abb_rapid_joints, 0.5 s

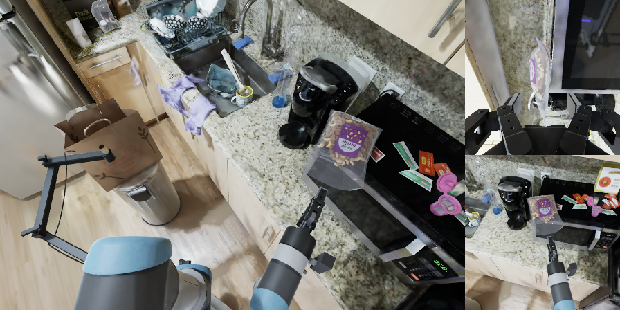R joints -234 -95 146 -231 -32 88, 478 -81 309, 100 6 -1, -1 -2 -100, 60. Camera 163 -30 917, 42 29 -86, 57 -82 0
MoveAbsJ [-234.4,-94.6,146.1,-230.7,-32.3,88.2], vmax, fine, tool0;
g_MoveTo 60.0;

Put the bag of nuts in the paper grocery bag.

MoveAbsJ [-233.4,-93.1,146.2,-233.4,-33.5,90.3], vmax, fine, tool0;
g_MoveTo 58.3;
